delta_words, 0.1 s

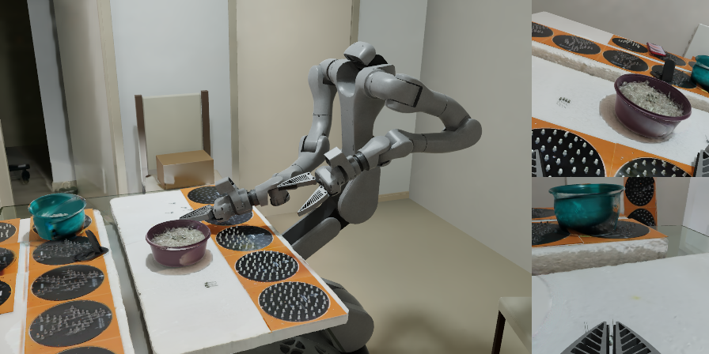R -280 767 1676, -95 31 -2, -3 -1 100, 3. L 76 636 1536, -87 37 -33, -44 -29 85, 119. Camera 840, 0 34 94, 100 0 0

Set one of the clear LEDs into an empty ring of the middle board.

R right 6 up 7 near 3 tipaway 4 ccw 5 tipright 1 close 3
